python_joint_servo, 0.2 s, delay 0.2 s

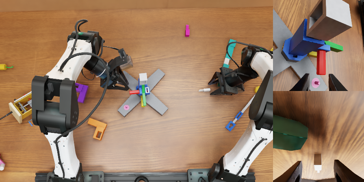R joints -19 123 81 -61 -28 67, 344 -283 26, -2 50 -86, -100 -4 0, 41. L joints -9 122 94 -79 49 71, 326 67 126, -32 -71 -63, -86 -7 51, 25. Camera 21 36 913, 34 -1 -94, -2 -100 0
right.servo_j([-0.326, 2.155, 1.417, -1.070, -0.489, 1.174])
right.gripper.move(0.041)
left.servo_j([-0.160, 2.129, 1.639, -1.370, 0.855, 1.239])
left.gripper.move(0.025)

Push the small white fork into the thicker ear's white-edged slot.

right.servo_j([-0.307, 2.167, 1.395, -1.035, -0.497, 1.190])
left.gripper.move(0.024)
